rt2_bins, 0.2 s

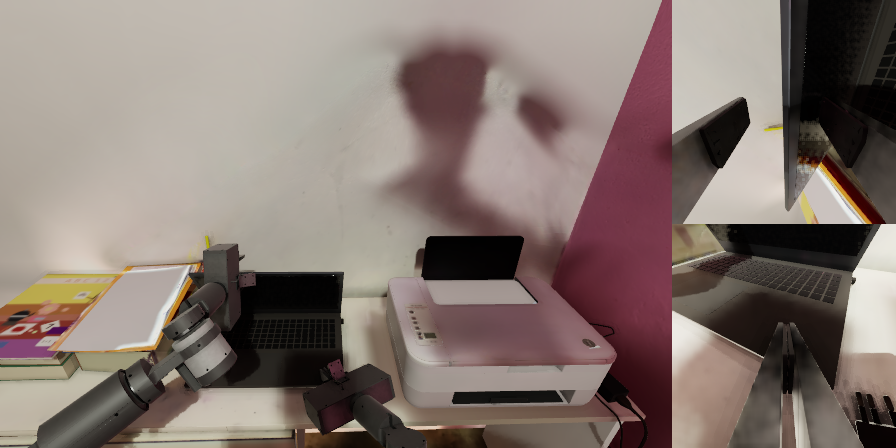R 648 22 30, 77 41 -49, 47 -88 0, 0. L 777 230 225, 94 4 -34, -34 -2 -94, 60. Base. Camera 142 0 656, 90 0 -43, 0 -100 1

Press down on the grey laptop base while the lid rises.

0 128 128 128 128 128 128 255 157 130 139 128 121 128 81 128 128 128
